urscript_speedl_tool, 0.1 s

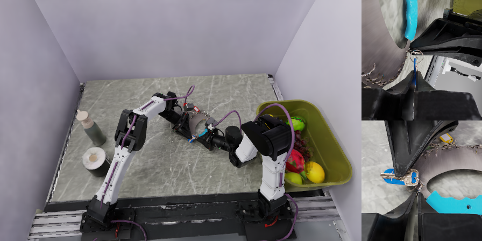R 75 855 480, -82 26 51, 53 2 85, 4. L 32 842 489, 82 43 -38, 39 -90 -18, 4. Camera 881, -1 82 57, 100 2 0

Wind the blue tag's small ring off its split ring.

speedl(in_tool([-0.005, -0.003, -0.003, 0.00, 0.00, 0.00]), a=5) # right
rq_move(255) # right
speedl(in_tool([0.001, -0.002, -0.004, 0.00, 0.00, 0.00]), a=5) # left
rq_move(255) # left
